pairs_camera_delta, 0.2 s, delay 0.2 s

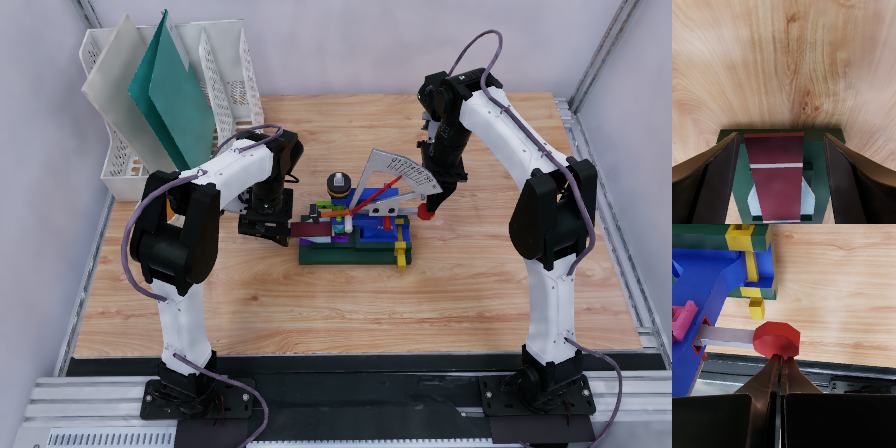R 185 -41 940, -13 59 80, 99 9 9, 0. L -114 11 1018, -16 51 84, 0 -85 52, 56. Camera 920, -1 -53 -85

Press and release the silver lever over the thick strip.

R: position x=+23 y=-11 z=-9 rotation rx=+0.2 ry=-0.3 rz=-1.1 | L: position x=-18 y=-3 z=-18 rotation rx=-1.1 ry=-0.1 rz=+0.7 grip=-1
